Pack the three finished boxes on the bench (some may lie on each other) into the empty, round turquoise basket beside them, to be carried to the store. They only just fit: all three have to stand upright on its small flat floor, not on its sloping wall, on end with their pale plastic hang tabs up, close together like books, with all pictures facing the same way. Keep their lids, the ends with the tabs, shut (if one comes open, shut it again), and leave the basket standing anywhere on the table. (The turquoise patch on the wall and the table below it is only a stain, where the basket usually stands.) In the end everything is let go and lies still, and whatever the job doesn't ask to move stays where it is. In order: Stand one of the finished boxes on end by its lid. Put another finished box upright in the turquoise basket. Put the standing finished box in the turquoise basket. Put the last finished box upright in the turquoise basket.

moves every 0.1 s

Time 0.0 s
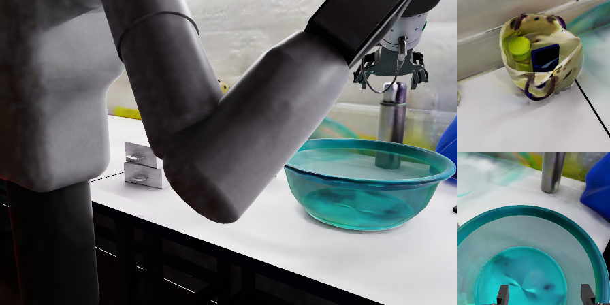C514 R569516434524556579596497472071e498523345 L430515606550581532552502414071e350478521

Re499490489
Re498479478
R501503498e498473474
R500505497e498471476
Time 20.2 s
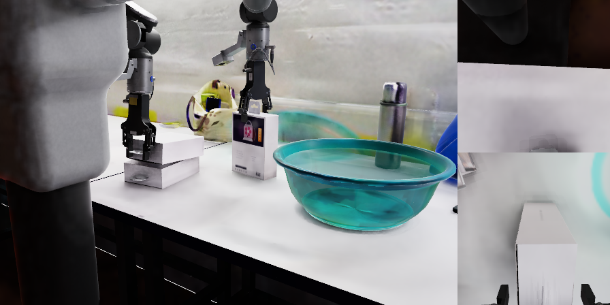C514 R518546522501600500573500569071e515457445 L449562490494599490414500551040e389458528

L523482485491485504490
L523482486491485504490e518490495
L524483488491485503490e517488495
L524483492492486503490
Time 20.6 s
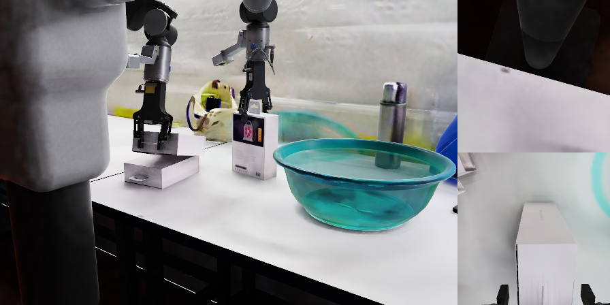C514 R518546522501600500573500569071e515457445 L458555484492596474405500530040e395456526

L523483493491485502490
L523483493490484501490
L521484495489484501490
L520485497490484501490e501496499
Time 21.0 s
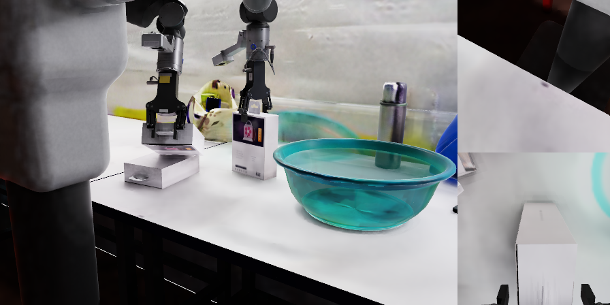C514 R518546522501600500573500569071e515457445 L467548481497591458400500507040e396457527

L520485500490484500490e499495499
L519486503491485499490
L518486505490484498490
L517486504490484498490
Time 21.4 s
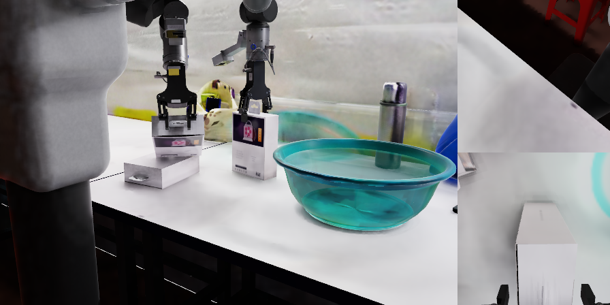C514 R518546522501600500573500569071e515457445 L475543481509584446401500484040e393457527

L516487507490483498490
L514487507490484497490
L512487510491484496490
L511487510491484496490
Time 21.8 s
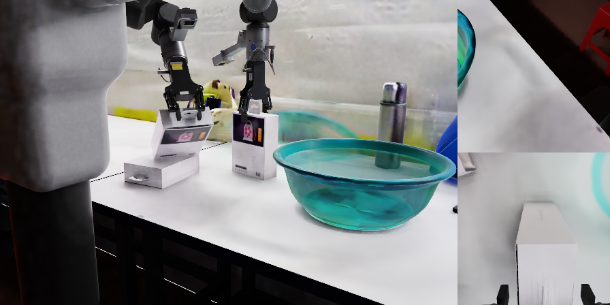C514 R518546522501600500573500569071e515457445 L480538485526575439408500461040e386461528

L509488510491484496490
L508489511491484495490
L505489512491484494490
L503489513492484494490
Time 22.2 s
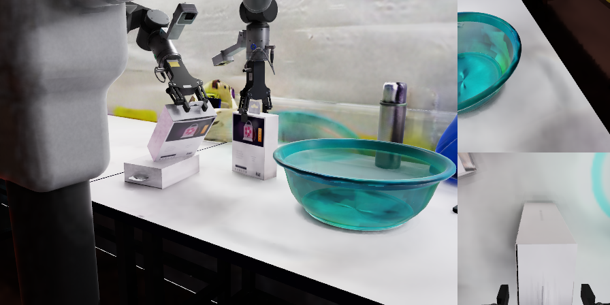C514 R518546522501600500573500569071e515457445 L484534490546565439420500440040e376464528

L501489514492484493490
L500489514491484492490
L496490515491486492490
L493490515492488491490
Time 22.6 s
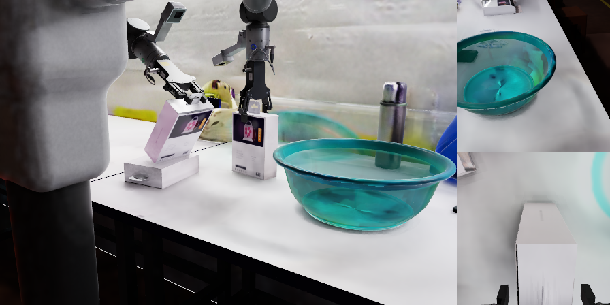C514 R518546522501600500573500569071e515457445 L483530497566551445435501424040e363469526

L489490514492492490490
L486491513491495490490
L482494515491497490490
L480496517492498489490
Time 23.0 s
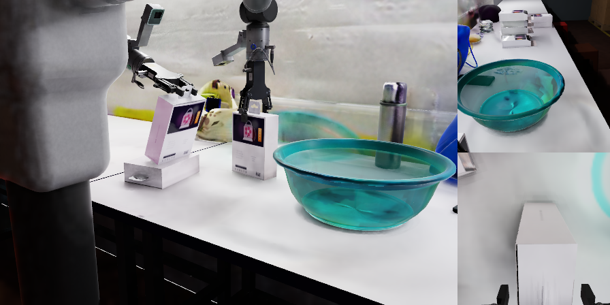C514 R518546522501600500573500569070e515457445 L477526502576533443440501420040e354473523

L478498519492499490490
L476499519492499491490
L485501513495499495490
L488502511496499495490
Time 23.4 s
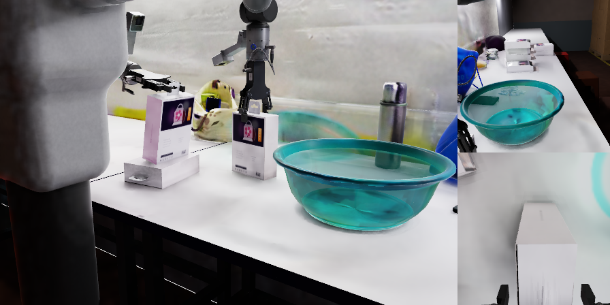C514 R518546522501600500573500569070e515457445 L470525508579518441440501420040e350476521

L486502510495500494490
L486503512495499495490
L490503508497499497490
L491503506498499497490
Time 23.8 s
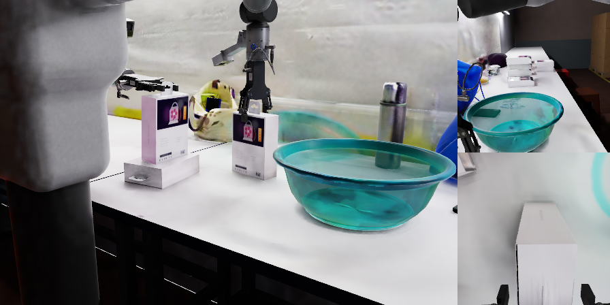C514 R518546522501600500573500569070e515457445 L465525511580509441441500419040e349478521

L491502506498500497490
L492503506498500498490
L494502504498500498490
L495502503498500498490
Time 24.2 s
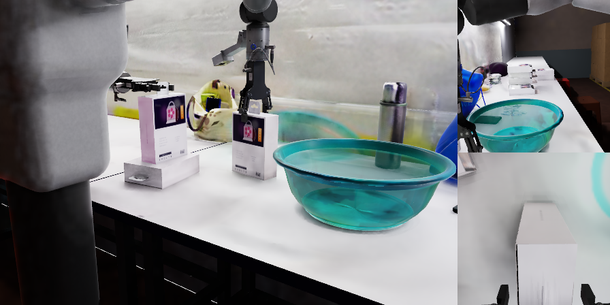C514 R518546522501600500573500569070e515457445 L463525513581504441441500419040e349479521

L494503504498500498490
L494503504498500498490
L496503502
L498504501
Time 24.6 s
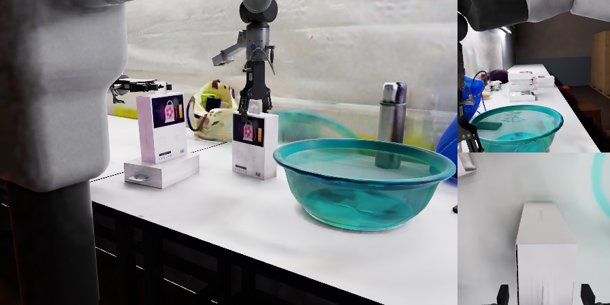C514 R518546522501600500573500569070e515457445 L461524514581500441441500419040e350480521

L498504501
L498504500
L498504500
L498504500
L498504500
L498504500
L498504500
R500500500500500501460 L498504500500500500531
R500500500500500501460 L498504500500500500531
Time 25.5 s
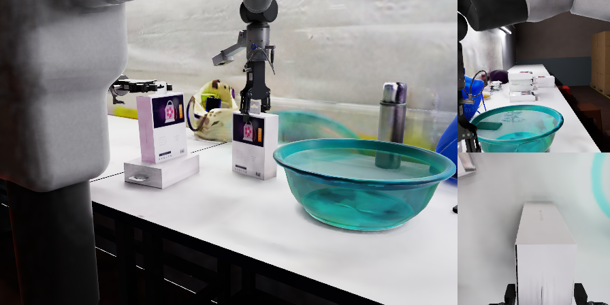C514 R518546522500600500573500569054e515457445 L461525514581500441441500419053e350481521

R500500499500500500460 L499502500500500501526
R500500499500500500460 L500499500500500500507
R500500499500500500460
R500500499500500500460
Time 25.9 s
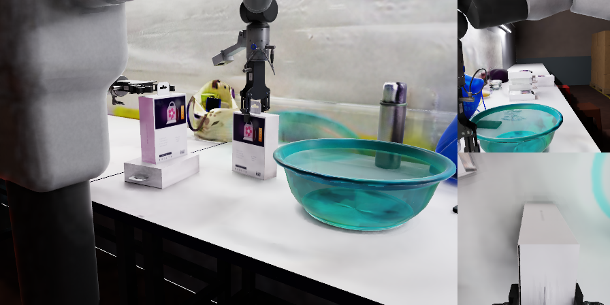C514 R518546522500600500573500569050e515457445 L461526514581500441441500419069e349480520

hold
R504483498500497500490 L497486502
R508467497501495500490 L493472505501501500500
R514469499503494498490 L494478505504501500500
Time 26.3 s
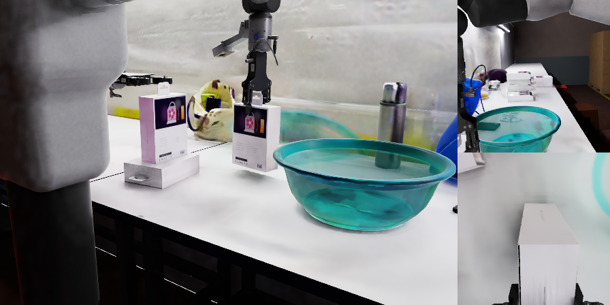C514 R519539521500600501569500572050e516453443 L459520515580501440440500420069e347479519

R514481498503494498490 L497491503505501500500
R512488496502494499490 L497499501504502500500
R512488496502494499490 L497499501504502500500
R512488496502494499490 L498500502504502501500
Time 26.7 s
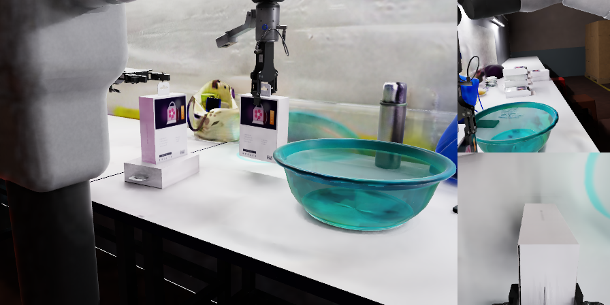C514 R524535519500600503562497578050e518450439 L458519515579505438438504421069e346477519

R511488496502494499490 L497499501504502501500
R508492498501496499490 L499499501
R508492498501496499490 L499499501502501500500
R509491497502495499490 L498501501503502500500
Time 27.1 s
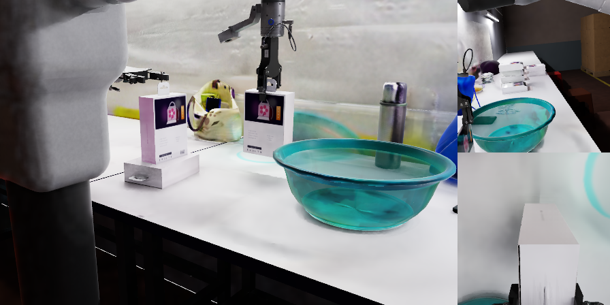C514 R527532518501600505556495583050e520448437 L457520516577508437437507423069e346477519

R512488496502494499490 L497501502504502500500
R512488496502494498490 L497501501505502501500
R512488496502494498490 L498501501505502501500
R511488496502494499490 L498500502504502500500
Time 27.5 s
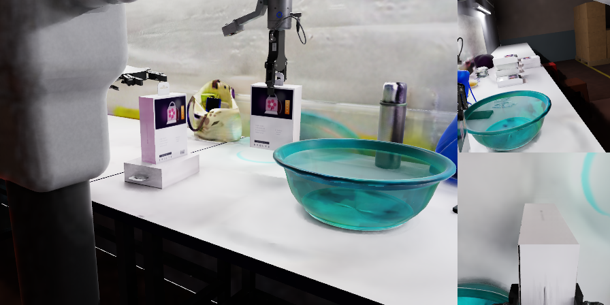C514 R531527516501600508548493587050e522445433 L455521516575513435434510425069e346476519

R508492497501497499490 L499500502
R508492497501496499490 L499500501503501500500
R508490496502494499490 L498501500504502501500
R512488495503495499490 L497501501504502501500
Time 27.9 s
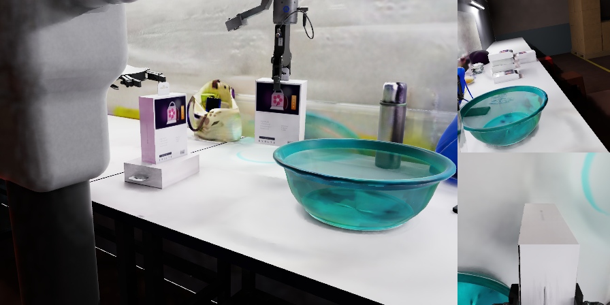C514 R533524514501600509542491590050e523444430 L454521516574516434432513428069e346476519

R512488495502494499490 L497501502504502501500
R512488495502494498490 L497501502504502500500
R511488496502494498490 L497501502504502500500
R507492498502496499490 L499500502503501500500
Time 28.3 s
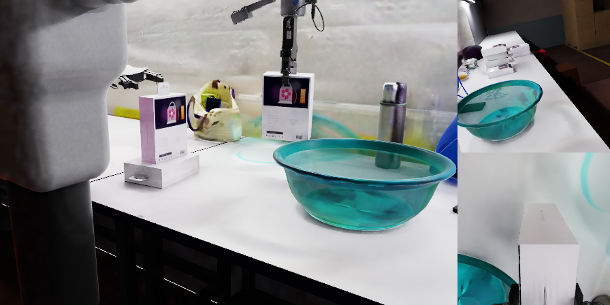C514 R537521512502599512534488593050e525442426 L453522516572520433430516430069e346476519

R507493497502497499490 L498501502504502501500
R509491495502495499490 L496503502506503501500
R511488494502494499490 L496502502507503501500
R510490494502495499490 L497501502506503501500
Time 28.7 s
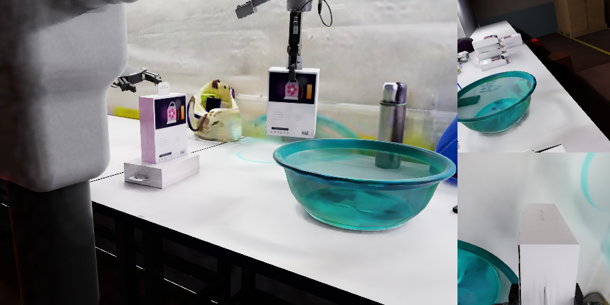C514 R540518510501599514527486595050e527441423 L451524517568527432427520434069e346475519

R509491495502495499490 L495503502507504501500e504492502
R509491495502495499490 L493506503510506502500e504491502
R510491493502495499490 L492507503511507503500
R510491492502495498490 L492506504511506502500
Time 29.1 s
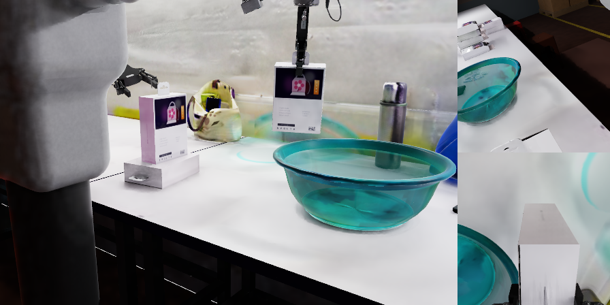C514 R544515508501599516519484597050e528440419 L448527517561539431421525444069e347472519

R510491492501495498490 L493506504511507502500
R509491493502494499490 L493506504510507502500
R510493492502495499490 L494506503510507502500
R510494492501496499490 L493507503510507503500
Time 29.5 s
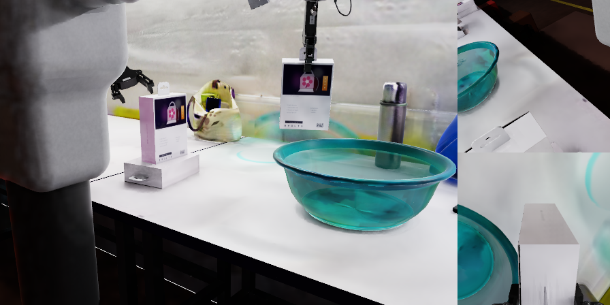C514 R547512504501598518511482598050e530440414 L444531519552551432415529457069e348471520

R509494492501495499490 L494506503510508502500e507488503
R509494491501495499490 L494507503510508502500e509487504
R509495489501496499490 L494509504510508503500
R509497489501496499490 L494508504509508503500
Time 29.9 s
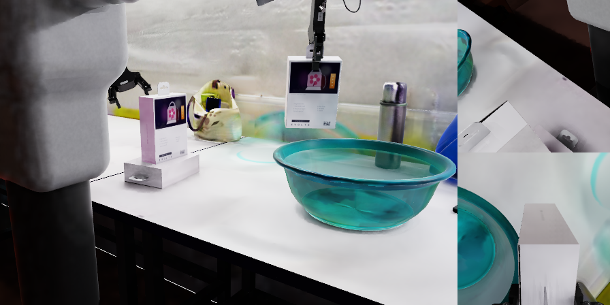C514 R550511500501598519504481598050e531440411 L441534520542562434409531471069e351467521

R509497490501495499490 L494508504509508503500
R508497490501495499490 L494508504509508503500
R508497489501496500490 L494508503509509503500e511488503
R508498489501496500490 L495508503509509503500e512486503
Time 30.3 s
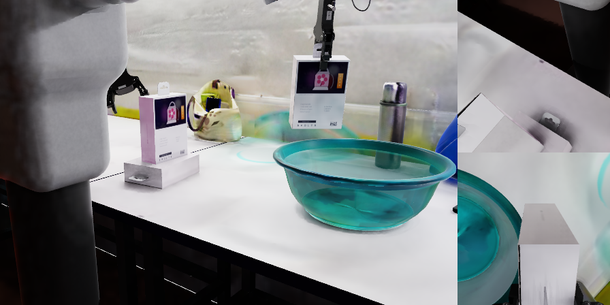C514 R553511496499598519497480598050e533440406 L438539521531572438405530487069e354464522

R508499489500496499490 L494508504509509503500
R507499489500496499490 L495508504508509503500
R507499489500496499490 L495509504508508503500
R508499489500496499490 L494509504508508503500
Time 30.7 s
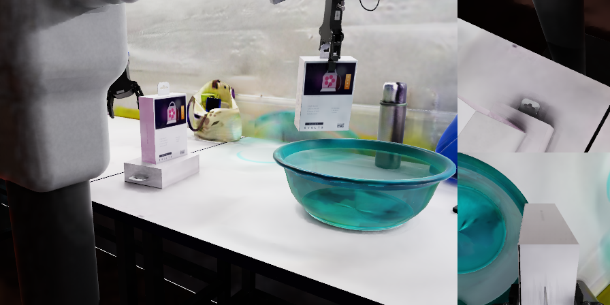C514 R556511491499598519491481598050e534441403 L435543523520581445403525502069e357462523

R507500489500496499490 L495507503508509503500
R507501488500496499490 L496507503508509503500e511491502
R506502488500496500490 L497507504508509503500e511491502
R506502489500497500490 L495508504508509503500
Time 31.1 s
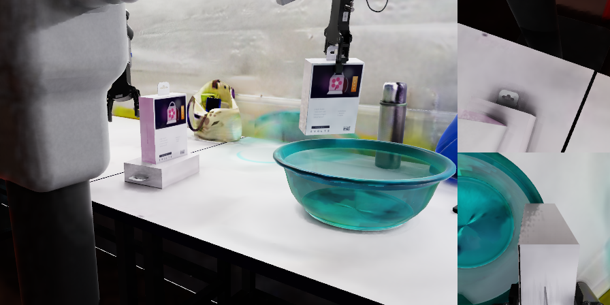C514 R558512486498598518485481597050e535442399 L432547525509588453403520517069e360459524

R504501494 L498505502504506501500
R504500494500498499490 L499503502503505501500
R504501493500497499490 L497506504505506502500
R504501493 L497505502505505502500
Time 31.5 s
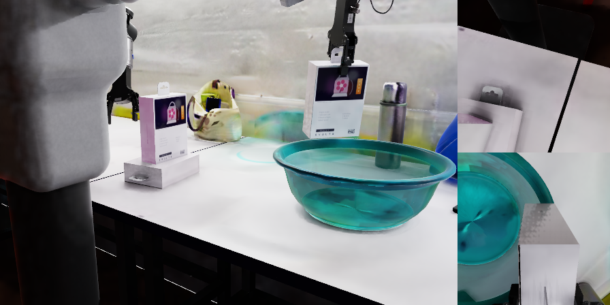C514 R560513483498598518483482597050e535442397 L431549526503591458405516526069e362459524

R503501494500498499490 L498504501504505502500
R503501494 L499504502504505502500
R503501495500498500490 L499504502504505501500
R503500496 L499504501503504501500
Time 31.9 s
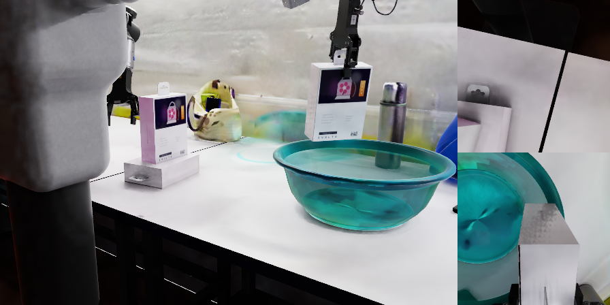C514 R561514481498598517480483596050e536443395 L430551528498593463406511533069e363459525

R504500496500498499490 L500502500502502501500e505494500
R503501496 Le504494500
R502501496
R502500497500499500490
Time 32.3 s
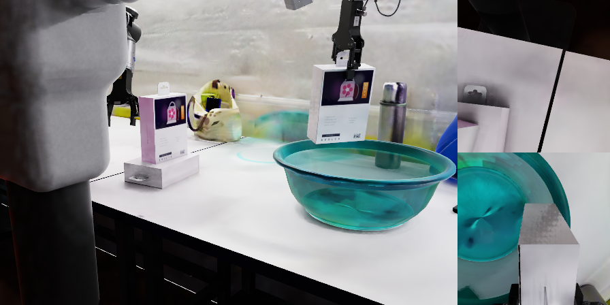C514 R561514479498599517478483596050e536443394 L430551527497593464407510534069e364457525

R502500497
R502500497500499500490
R502500497500498500490
R503500497
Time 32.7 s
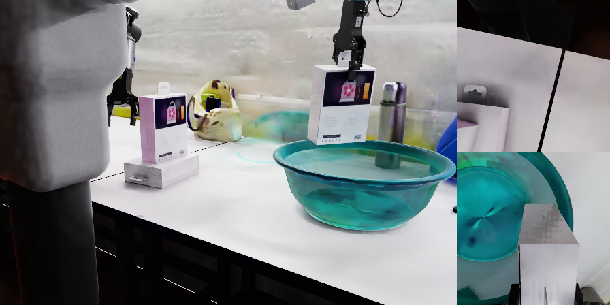C514 R562515478498599516476483596050e536444393 L430551527497593465407510534069e364457525

R504501496500499499490
R503501496
R501500497500499500490
R502500497501498500490
